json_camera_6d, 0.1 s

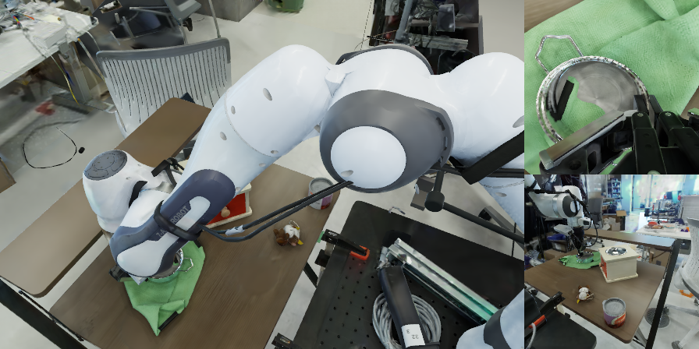R -258 220 874, -2 69 72, -62 55 -55, 7. Camera 829, 0 -68 -74
{"arm": {"position": [-0.258, 0.220, 0.874], "rotation": [0.783, 0.459, -0.419, -0.621, 0.554, -0.554], "gripper": 0.007}}

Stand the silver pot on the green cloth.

{"arm": {"position": [-0.256, 0.221, 0.881], "rotation": [0.773, 0.470, -0.427, -0.634, 0.568, -0.524], "gripper": 0.000}}
